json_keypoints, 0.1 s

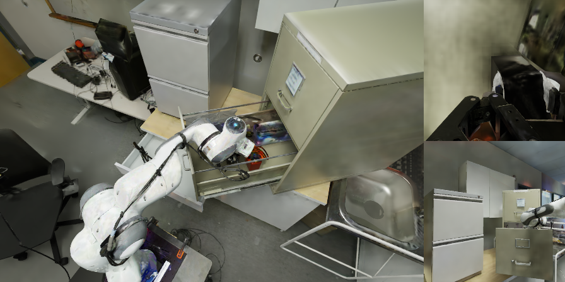R 614 -157 224, 24 9 -97, 71 66 24, 41. Camera 102 -346 1116, 49 28 -82, 50 -87 0
{"arm": {"points": [584.4, -167.6, 339.6, 592.0, -177.0, 216.3, 635.5, -136.2, 231.2]}}

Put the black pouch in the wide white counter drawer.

{"arm": {"points": [578.3, -152.8, 373.1, 600.4, -149.6, 254.6, 615.9, -134.3, 260.1]}}
